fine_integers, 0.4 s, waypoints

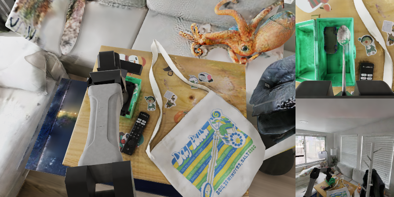R 387 167 77, 31 -1 -95, 1 -100 2, 6. Camera 150 0 750, 42 14 -90, 31 -95 0
38725,16717,7701,30877,186,4926,622

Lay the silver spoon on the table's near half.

35158,19592,12211,30684,1040,9790,0
